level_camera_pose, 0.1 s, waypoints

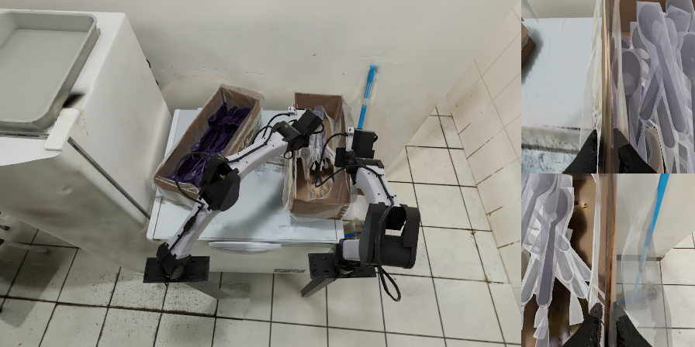R 287 840 531, 5 74 67, 100 1 -8, 11. L 108 843 619, 6 74 67, 100 0 -9, 12. Camera 1021, -2 88 48, 100 2 0
R572710383505574567600501492011 L527711405506574567600500491012

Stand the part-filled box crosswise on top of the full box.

R572707384505572569600501492000 L526707406506572569600501491000
